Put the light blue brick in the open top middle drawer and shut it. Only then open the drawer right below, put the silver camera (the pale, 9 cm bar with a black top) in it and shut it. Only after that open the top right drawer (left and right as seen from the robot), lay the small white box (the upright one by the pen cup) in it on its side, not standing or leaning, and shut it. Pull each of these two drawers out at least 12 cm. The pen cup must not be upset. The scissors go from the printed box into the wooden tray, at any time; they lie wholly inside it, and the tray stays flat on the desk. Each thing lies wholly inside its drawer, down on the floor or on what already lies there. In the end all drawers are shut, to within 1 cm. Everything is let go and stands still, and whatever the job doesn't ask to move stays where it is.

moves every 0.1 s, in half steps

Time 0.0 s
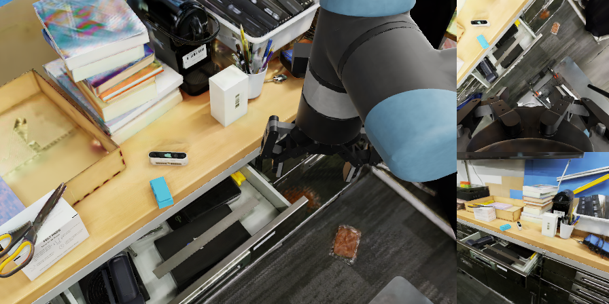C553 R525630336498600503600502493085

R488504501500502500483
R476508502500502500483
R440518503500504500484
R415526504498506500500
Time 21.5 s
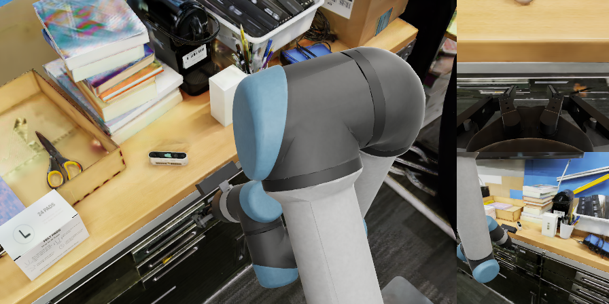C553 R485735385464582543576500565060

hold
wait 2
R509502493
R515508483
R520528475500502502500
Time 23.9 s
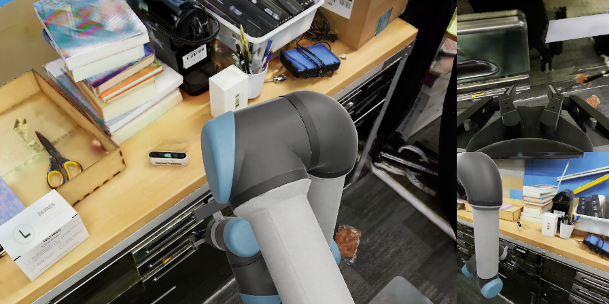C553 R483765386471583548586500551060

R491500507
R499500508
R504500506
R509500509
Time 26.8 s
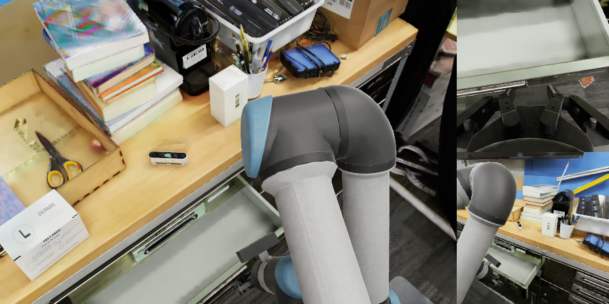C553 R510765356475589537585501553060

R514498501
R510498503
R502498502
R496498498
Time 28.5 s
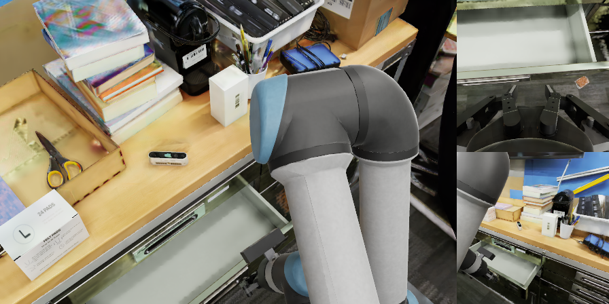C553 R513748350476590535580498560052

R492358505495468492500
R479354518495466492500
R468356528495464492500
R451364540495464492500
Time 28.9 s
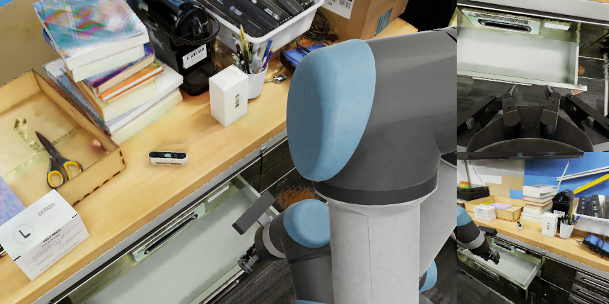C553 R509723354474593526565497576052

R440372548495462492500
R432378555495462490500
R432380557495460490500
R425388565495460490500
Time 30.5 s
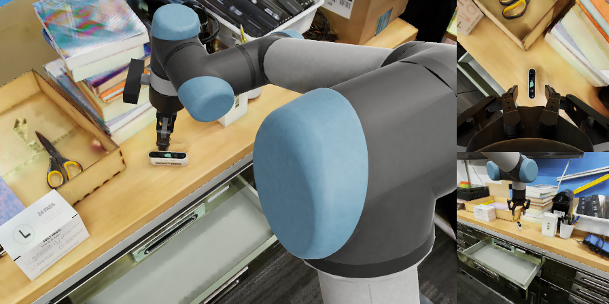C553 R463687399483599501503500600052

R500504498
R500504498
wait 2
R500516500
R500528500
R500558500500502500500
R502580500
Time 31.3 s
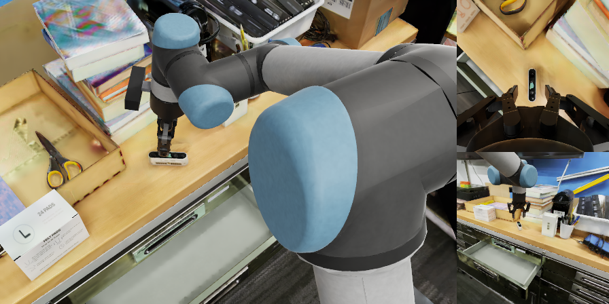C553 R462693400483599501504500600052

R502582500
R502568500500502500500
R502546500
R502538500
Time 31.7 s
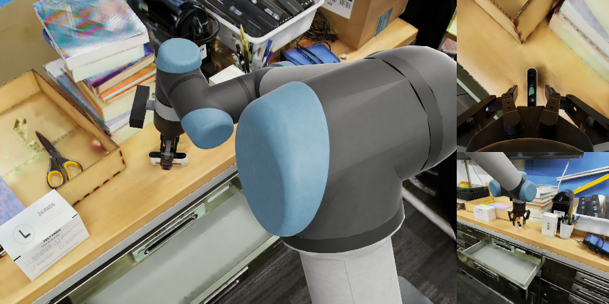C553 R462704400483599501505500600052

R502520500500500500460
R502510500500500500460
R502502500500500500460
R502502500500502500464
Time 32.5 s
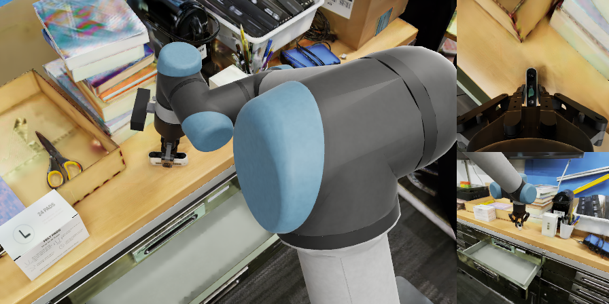C553 R462706400483598501505499600022

hold
hold
hold
R504490498
R504476496
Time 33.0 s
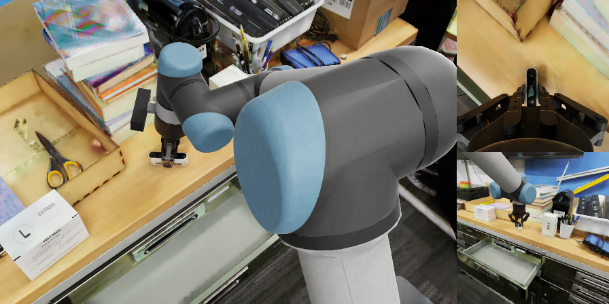C553 R463705399483598501505500600022

R515454491498504500490
R525438486500508500490
R556448472500522500490
R579466462502532500490
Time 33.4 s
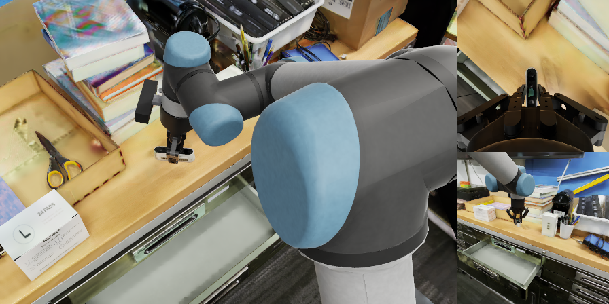C553 R469697395483599502513501599022

R612484450500548500490
R626486445502554500490
R633494442502558502490
R626500445504556500490
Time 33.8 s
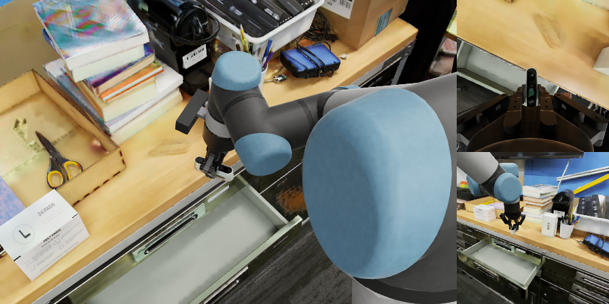C553 R491697385485599507544501590022

R599526457502548500490
R578548470502542500490
R541592487502532502490
R524618496502526500490
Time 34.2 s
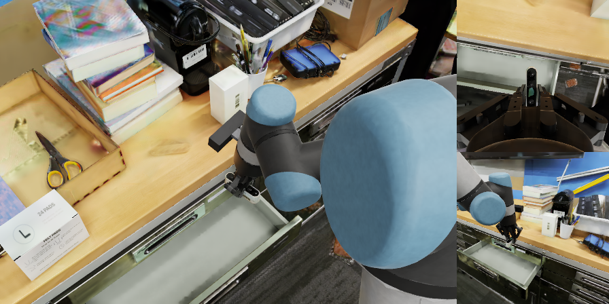C553 R504708379487599511565500576022

R504642504500522500490
R502646504500520500490
R496634504500518500490
R498618504502514500490
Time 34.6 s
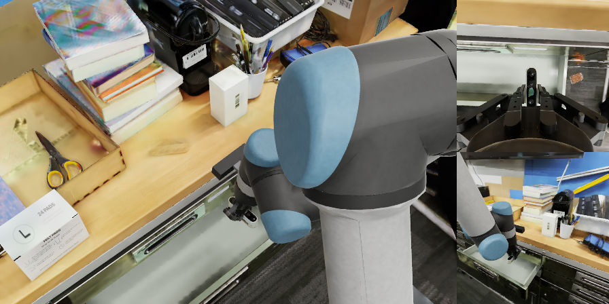C553 R505734380489599512574500568022

R496578506502510500490
R498552504502506500490
R496518506
R498508504
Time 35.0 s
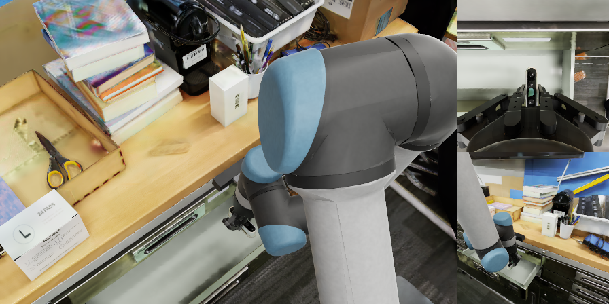C553 R505743380489599513576500565022

R496498506
R498498504
R498496504
R498496504
R498498504
R498498502
hold
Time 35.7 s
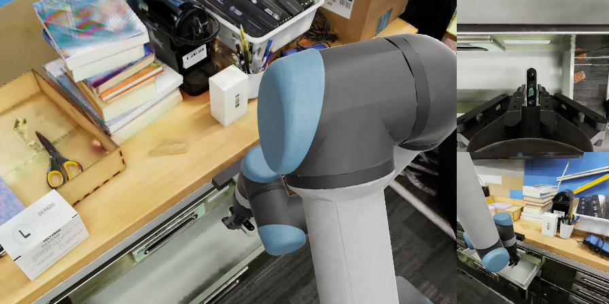C553 R504743380489599513576500565022

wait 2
R500508500
R500520500
R500548502
R500570502
R500586500
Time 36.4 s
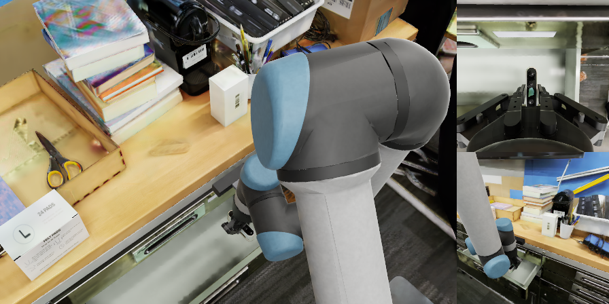C553 R504752381489598514576500565022

R500588500
R500572500
R500556500
R500536498
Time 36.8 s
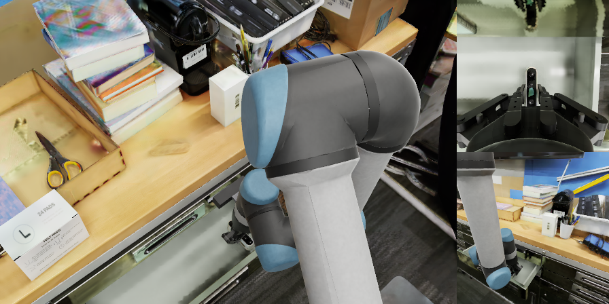C553 R504763381489598514576500565022

R500530498
R500516498500500500530
R500508498500500500530
R500502498500500500530
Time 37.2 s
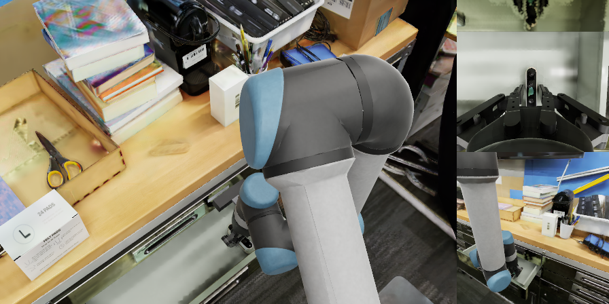C553 R504766381489598514576499565037

R500504498498500500521
R500504498498500500509
hold
hold
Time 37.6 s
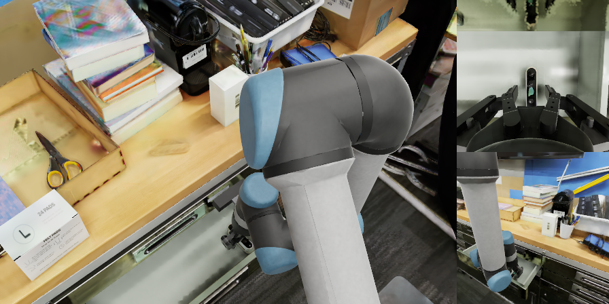C553 R504766381489599513576500565052

hold
R502488498
R502478496
R504444496
R504420496
R513402489502500502508
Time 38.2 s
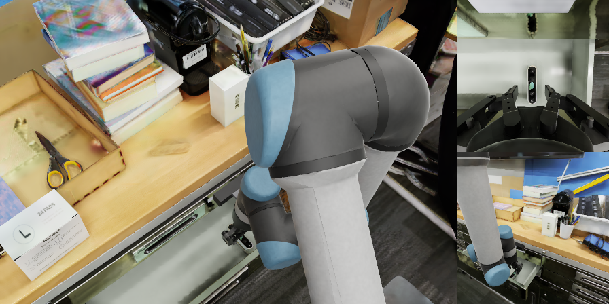C553 R505756379489599513576500565052

R520404479504500504508
R539426457510500507508
R552444442513500511500
R568468425515500513500
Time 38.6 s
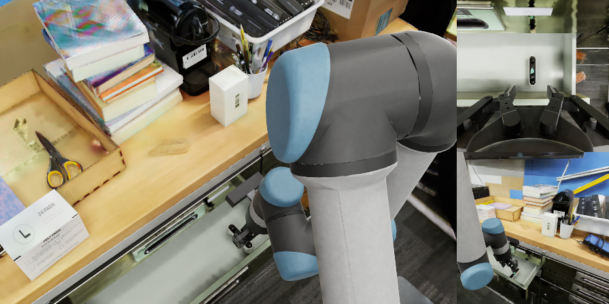C553 R512744371484597518576500565060

R570476423517500515500
R559504436515502511500
R544526453511502509500
R522560478508500507500
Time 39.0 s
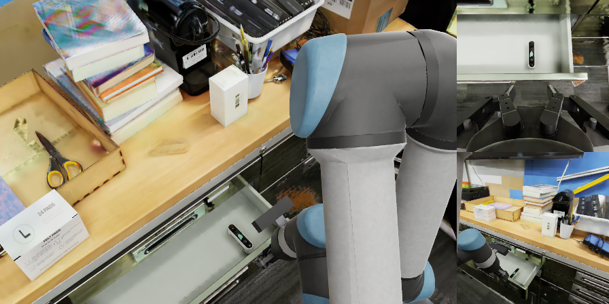C553 R521745360478594527576500564060

R511576489506500506500
R500572502
R497552508502500502500
R489524517504500502500
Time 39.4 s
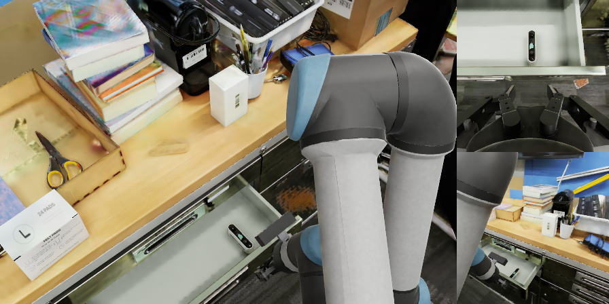C553 R521757360476593529576500565060

R482512523
R480500525504500502500
R482500523504500502500
R478498528506500504500
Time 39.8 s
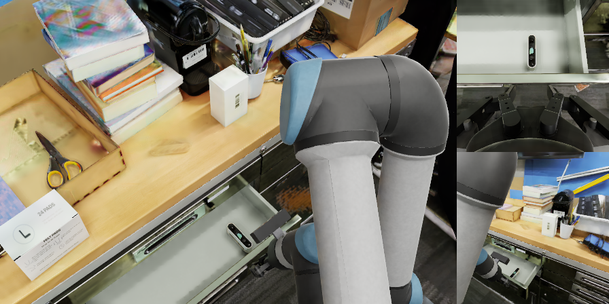C553 R518758363474592531576500565060

R471498538506500504500
R451500559508500507500
R438500576511500509500
R423498593513500511500
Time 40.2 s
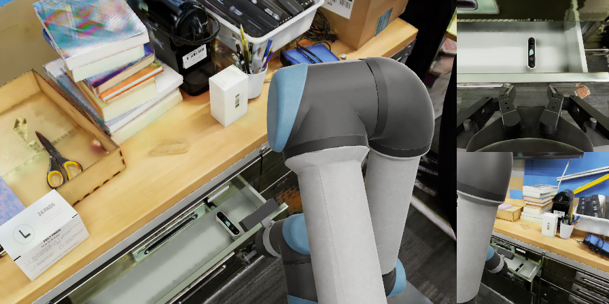C553 R509758374470589536577500564060

R421498594513500511500
R425498589511500511500
R434498579511500511500
R452500557508500507500
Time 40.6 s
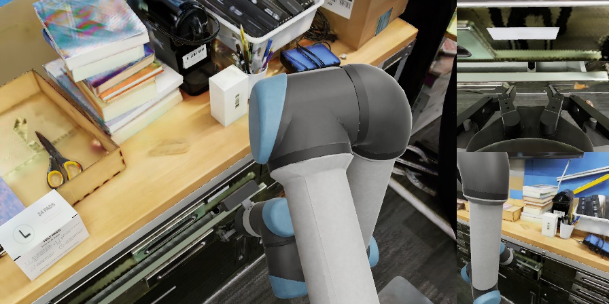C553 R497758389465584542577500564060

R465500541506500504500
R476500526
R480500525
R489500513
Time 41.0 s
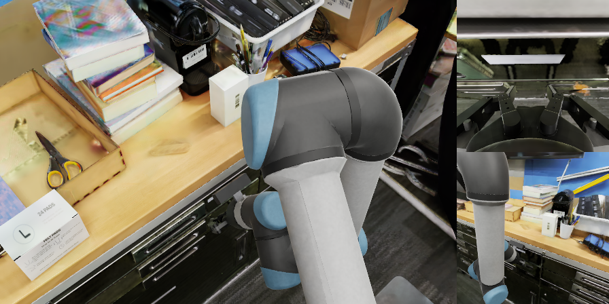C553 R493758394464583543577500564060

R495498508
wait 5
R510496495
R521496490
R550490482
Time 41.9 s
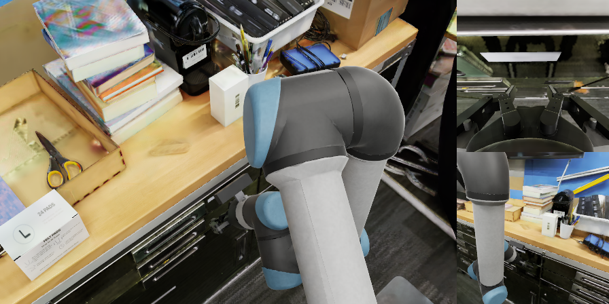C553 R495758393464583543577500564060

R572486479500498500500
R592480505500496500500
R598478535500492500500
R607472572502492500500
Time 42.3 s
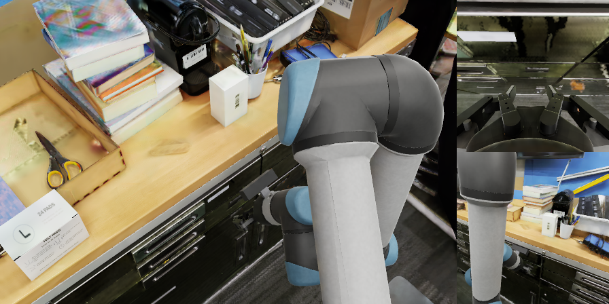C553 R510755395463583542574500567060

R612470583502490500500
R617468593502490502500
R617468593500488502500
R617470593500490502500
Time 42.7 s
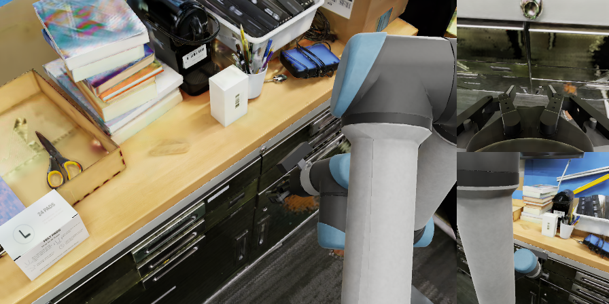C553 R531749411459582539570501572060

R617468595502490500500
R613470601502492500500
R608470606502492500500
R589476601
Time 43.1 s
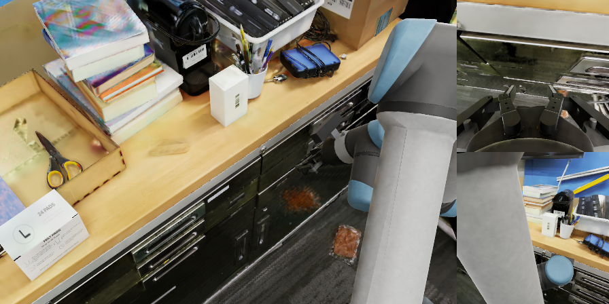C553 R550745429457582537566500575060

R571480592
R545488566
R531494544
R515500517
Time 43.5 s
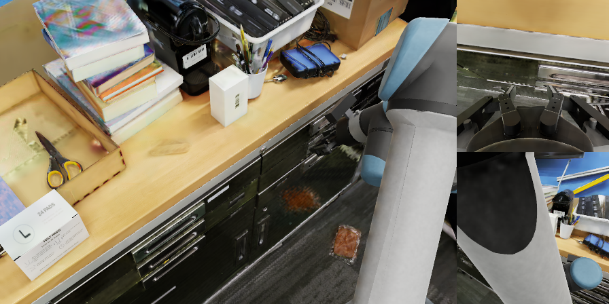C553 R558742441457582538565500576060

R508502507
R504504498
R502504498
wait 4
R498500504
R498500506
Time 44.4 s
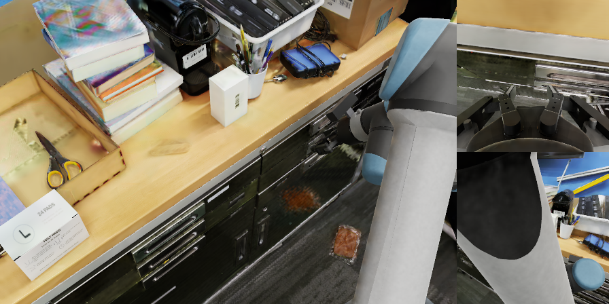C553 R558742441457582538566500576060

R491498515
R485498519
R480498523
R483500519
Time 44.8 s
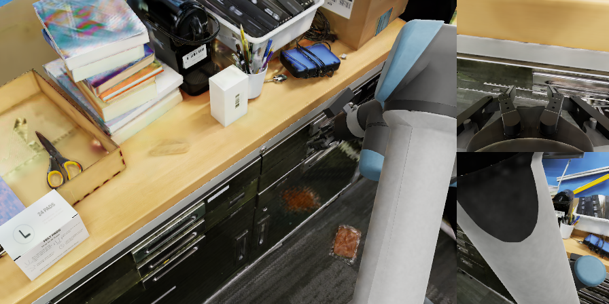C553 R556742445457582538566500575060

R485500515
R487502511
R490502503
R490500499
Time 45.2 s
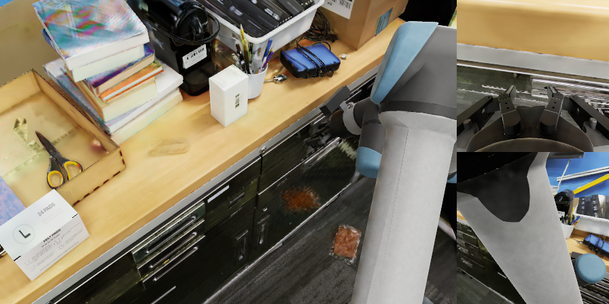C553 R555742446457582538566500575060

R488500493
R485498491
R487498491
R488496495
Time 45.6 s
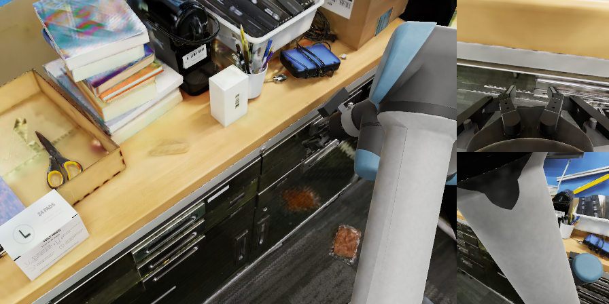C553 R554742445457582538566500575060

R488496497
R488496497
R492496493
R495496490
R506496478
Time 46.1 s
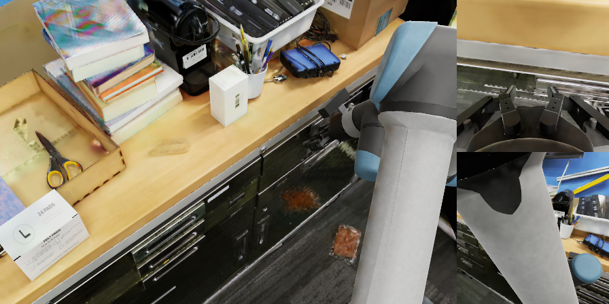C553 R555742444457582538566500575060

R512496469
R523496456
R528496450
R532496444
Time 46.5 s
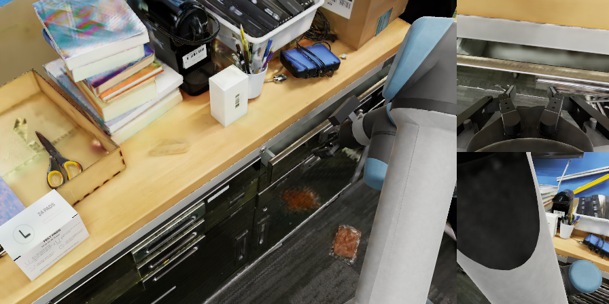C553 R561743437458582538566500575060

R532496444
R534496444
R534496444
R534496442
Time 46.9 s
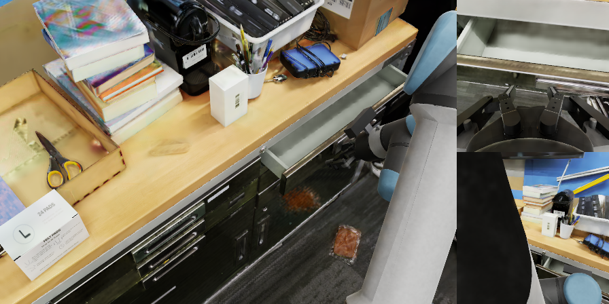C553 R569743427458582538566500575060

R534496442
R534496442
R534494444
R532494444
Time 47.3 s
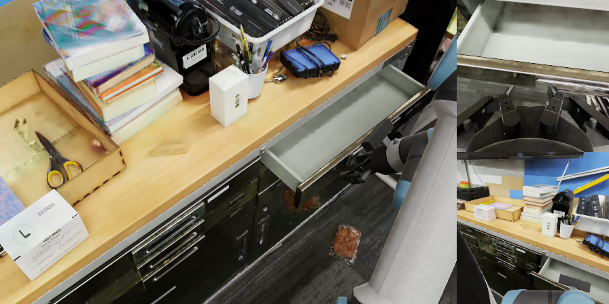C553 R577742418458582538566499575060

R532496446
R528496452
R521496459
R510496471
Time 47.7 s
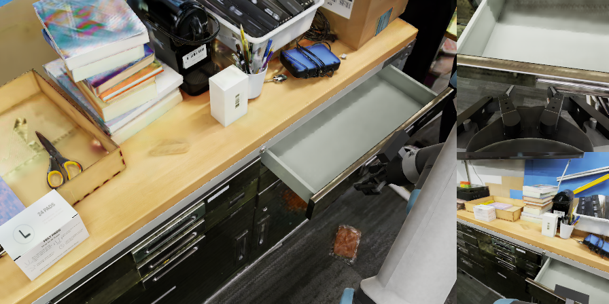C553 R583742410458582538566499575060

R503498480
R501498492
R500498500
R502498504
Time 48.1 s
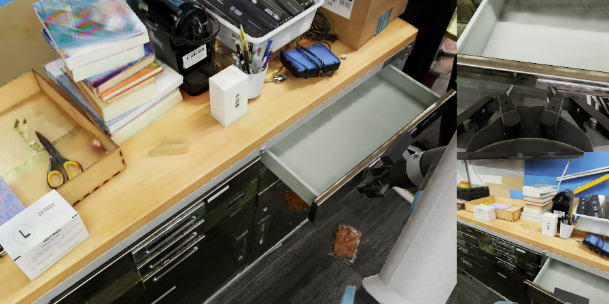C553 R584742409457582538566500575060

R506496506
R504496504
R502496502
hold
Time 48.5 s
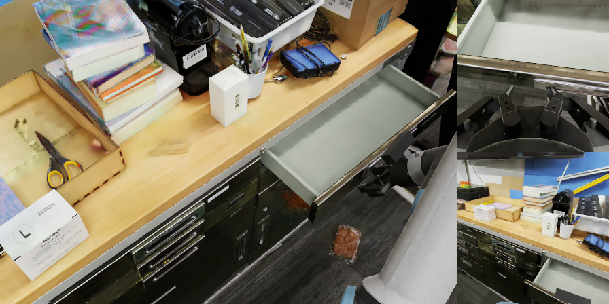C553 R585742410457582537566500575060

R500496502
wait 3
R507494492
R513488485
R518470477500500500525
R518458475502500500525
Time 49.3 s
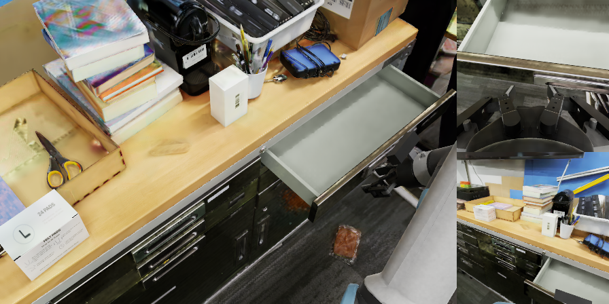C553 R587739407457582537565500576067

R507426481502500502524
R497406488502500502512
R474380496504502504500
R460374497506502506500
